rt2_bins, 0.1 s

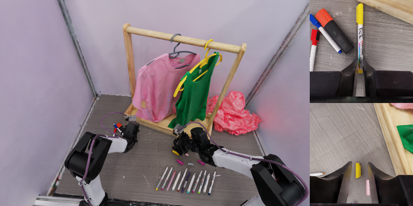R 323 -33 82, 48 69 -54, 84 -54 5, 32. L 394 236 19, 75 17 -64, 15 -99 -9, 9. Camera -104 59 864, 68 4 -73, 7 -100 1

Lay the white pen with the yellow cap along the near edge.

0 128 128 128 128 128 128 164 126 128 138 126 122 127 255
